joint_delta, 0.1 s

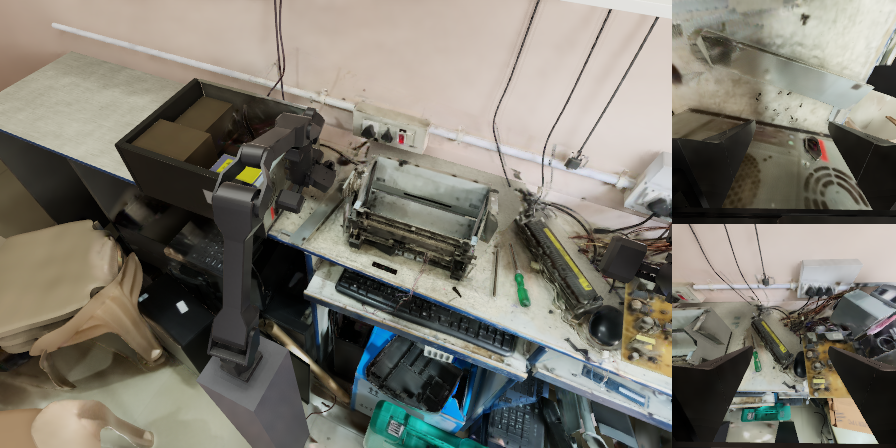R joints -1 69 73 -44 -1 1, 349 -313 297, 78 0 -63, -1 -100 -2, 86. L joints 9 118 96 -60 -6 91, 417 391 83, 12 12 -99, -98 -13 -13, 86. Camera -191 -3 844, 57 27 -78, 43 -90 -1

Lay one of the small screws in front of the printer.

L504532517489493557501
